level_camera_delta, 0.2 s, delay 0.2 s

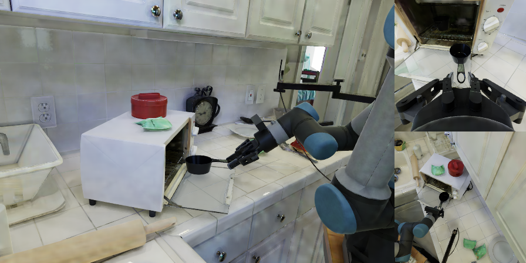R 143 365 816, -76 64 1, 2 1 100, 39. Camera 440, 2 31 95, 100 -7 0

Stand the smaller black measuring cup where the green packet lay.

R492501501500501500461
